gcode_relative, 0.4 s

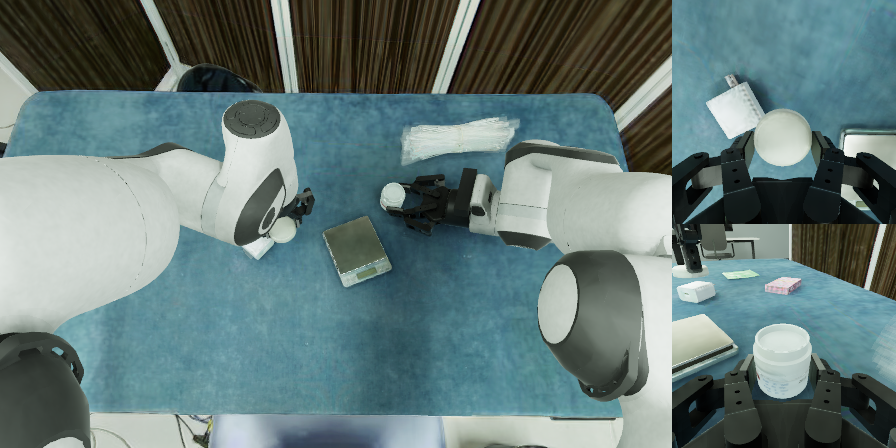R 614 -86 22, 20 93 -31, 98 -21 0, 45. L 502 139 84, -2 0 -100, 48 -88 -1, 51. Camera 198 3 850, 39 4 -92, 11 -99 0

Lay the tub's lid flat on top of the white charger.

T1 G91 G1 X0.0 Y0.0 Z0.0 A0.0 B0.0 C0.0 S5.3
T2 G91 G1 X-3.2 Y32.6 Z-15.6 A0.0 B0.0 C0.0 S10.6
